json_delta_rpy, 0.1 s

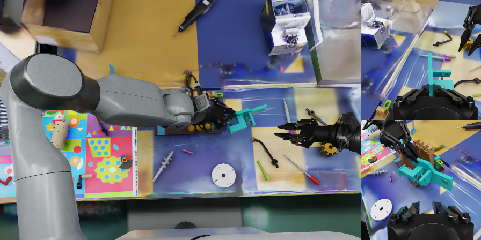R 357 -301 158, 26 66 -71, 83 -52 -19, 29. L 418 -166 156, 17 -70 -69, -96 -29 5, 10. Camera 136 23 1135, 26 -1 -96, -3 -100 0

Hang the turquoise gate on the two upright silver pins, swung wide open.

{"right": {"position": {"x": 0.9, "y": -7.2, "z": -1.8}, "rotation": {"roll": -1.1, "pitch": -1.1, "yaw": 1.6}, "grip": 0.33}, "left": {"position": {"x": -1.8, "y": -0.6, "z": -10.4}, "rotation": {"roll": 0.7, "pitch": -0.5, "yaw": -1.3}, "grip": 0.00}}
